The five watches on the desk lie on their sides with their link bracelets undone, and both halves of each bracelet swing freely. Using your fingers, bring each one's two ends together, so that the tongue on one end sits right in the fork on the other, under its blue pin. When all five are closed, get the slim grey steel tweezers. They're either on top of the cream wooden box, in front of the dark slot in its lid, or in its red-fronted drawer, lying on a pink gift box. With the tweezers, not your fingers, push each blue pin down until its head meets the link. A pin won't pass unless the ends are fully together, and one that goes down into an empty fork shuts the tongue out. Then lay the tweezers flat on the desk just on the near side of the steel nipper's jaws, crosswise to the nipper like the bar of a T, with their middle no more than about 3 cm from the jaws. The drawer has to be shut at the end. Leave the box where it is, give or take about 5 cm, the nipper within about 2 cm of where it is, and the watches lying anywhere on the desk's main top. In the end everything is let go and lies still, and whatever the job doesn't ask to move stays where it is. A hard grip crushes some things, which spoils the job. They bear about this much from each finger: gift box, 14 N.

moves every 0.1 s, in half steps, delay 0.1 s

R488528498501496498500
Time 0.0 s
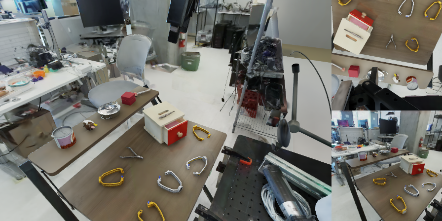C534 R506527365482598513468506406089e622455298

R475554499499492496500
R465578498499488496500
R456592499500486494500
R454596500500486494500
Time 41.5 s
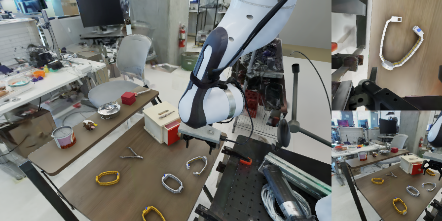C534 R530638376500600498411501545089e562476329

R472500454503552499500
R477500468503544499500
R482508478504538499500
R485512487504534499500
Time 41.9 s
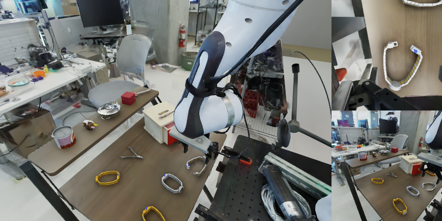C534 R527638368500600498423501563089e560476323

R487518494504530499500
R487522496503526499500
R488522498503522499500
R487526500503516499500
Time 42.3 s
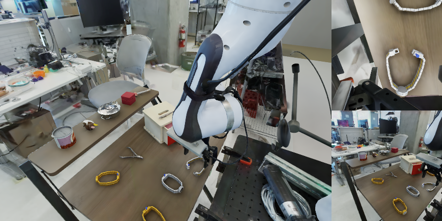C534 R527639366500600498431501572089e558477322

R484528504504512499500
R484530505504510499500
R483528507503508499500
R482522509503506499500
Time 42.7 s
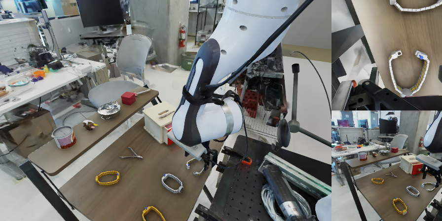C534 R527641365500600499432500574089e557478322

R479518512502506501500
R479514512502506501500
R480514511
R482514511
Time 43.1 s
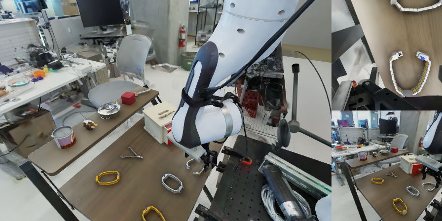C534 R527642365500600500433500574089e556479322

R484514510
R489512507
R494508505
hold
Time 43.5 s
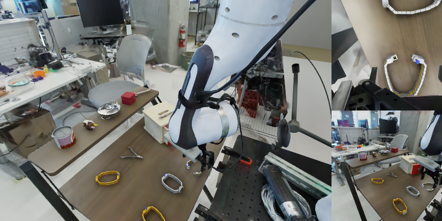C534 R525644366500600500435500576089e555480323

hold
R503496499
R503494499
R503494499
R501494498
R501494498
R501494498
R501494498
R501494498
R501506496
R500516494
R502520494
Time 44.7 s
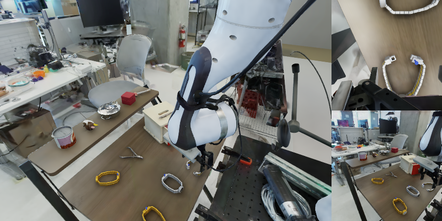C534 R525644367500600500435500576089e554481323

R503526497
R504530499
R506534502
R503534503
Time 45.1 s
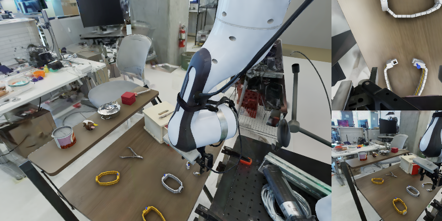C534 R524646365499600500435500576089e554482324

R501534504
R500530506
R498528506
R498524506
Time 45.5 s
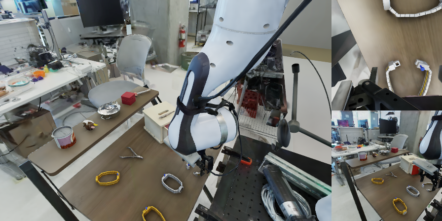C534 R525648365500600500435500576089e553483326

R498522506
R498520506
R500518506
R500518506500498500493
R500516506500498500493
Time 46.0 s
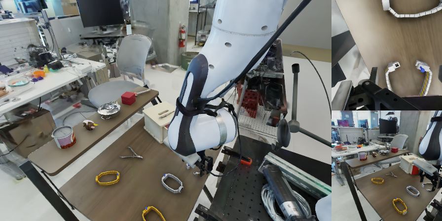C534 R525648365500600500435500576088e553484326

R501516504500498500490
R501512504
R499506502501500498460
R498500499500500500460
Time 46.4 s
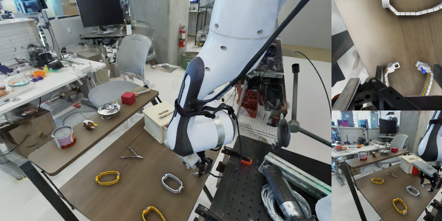C534 R525650366500600500435500576075e552486327

R498496499500500500462
R501494498500500500472
R501494498500500500482
R501496498500500500492
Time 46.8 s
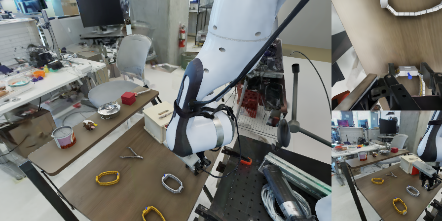C534 R525651366500600500435500576044e551486327

R503496497500500500527
R503494497500500500528
R503494497500500500527
R503494497500500500517
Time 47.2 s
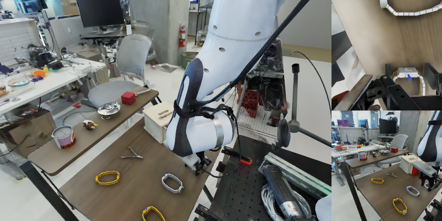C534 R525651366500600500435500576058e551486327

R503494497500500500508
R503494499
R503494499
R503494499
R503494499
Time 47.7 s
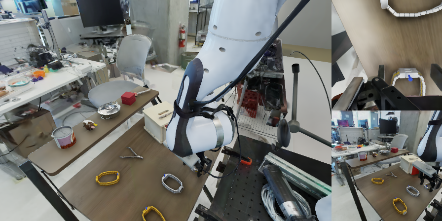C534 R525651366500600500435500576071e551486327

R502496501
hold
hold
hold
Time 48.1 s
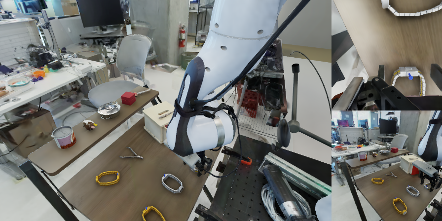C534 R525650366500600500435500576071e552485326

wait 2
R506498495499500497500
R511494493497500495500
R508466496497500495500
R502438501
R484412531
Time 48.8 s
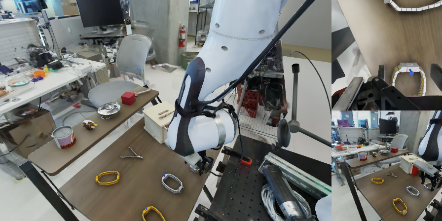C534 R526648367501600501434500575071e552484324

R470396558
R467406573496504501500
R465426579496504501500
R466444582
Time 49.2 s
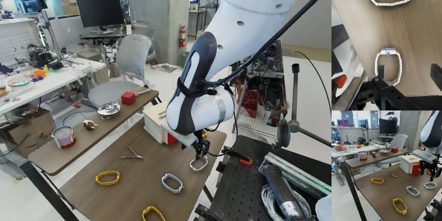C534 R522635375501600501434500575071e557477319

R473470561
R472476563497502497460
R469476568499500497460
R464470581499500497460
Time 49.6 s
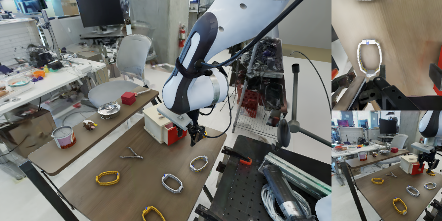C534 R518627385499600500434500575057e560475321

R474478571499502496469
R474480578499502496479
R473480582500502494488
R468478591500502494500
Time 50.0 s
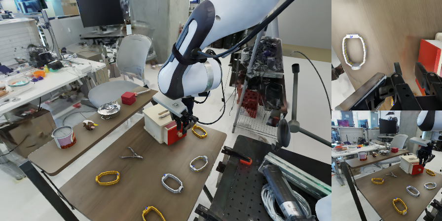C534 R514622393498600500434499575027e560475322

R474488578500502494500
R475488582500502494500
R473488586500502492500
R470484591500500492500
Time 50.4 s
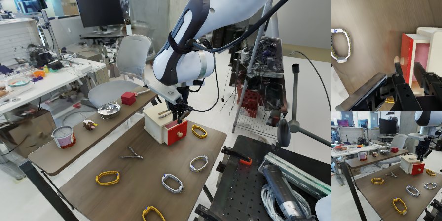C534 R510616403497600500434498575026e560477325

R469484593500500492500
R473490586500502492500
R478498577500502492500
R483506562500502492500
